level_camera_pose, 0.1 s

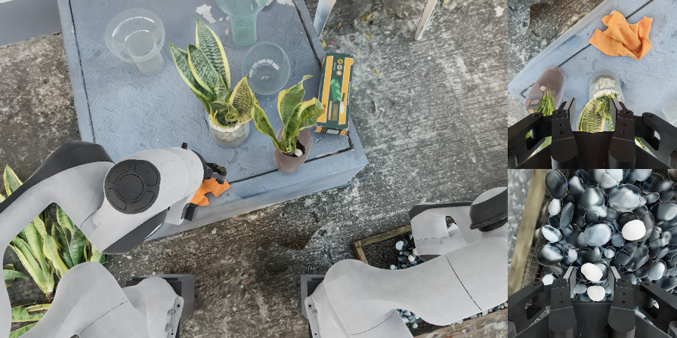R 588 1331 39, -8 99 -7, 66 0 -75, 39. L -120 723 208, 12 93 35, -94 0 33, 42. Camera 1406, -2 96 26, 100 2 0
R647833260492599493566500425039 L470681302512593535406500533042

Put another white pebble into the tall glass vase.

R647833260492599493566500425040
